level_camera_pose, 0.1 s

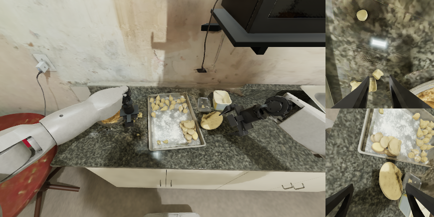R 288 518 333, -49 85 20, -27 -36 89, 89. L -192 655 455, 0 100 -1, -98 0 -18, 33. Base. Head 0 50. Camera 691, -1 77 64, 100 1 0
R572629333451585520473464589089 L452664364500600499402500482033 B500500500 E500500

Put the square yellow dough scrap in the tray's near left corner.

R572630333451585520473463589089 L453665364500600500402500482035 E500501
